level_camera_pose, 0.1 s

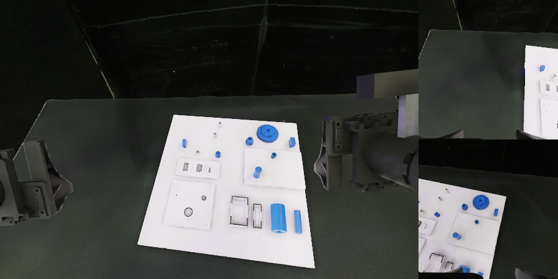R 209 334 167, -8 72 69, 99 0 12, 73. L -277 322 127, -5 69 72, 100 1 5, 72. Camera 533, -3 82 56, 100 4 0
R552583292492572569599500512073 L431580282495569572600501505072

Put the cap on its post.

L433582284496569572600501505032
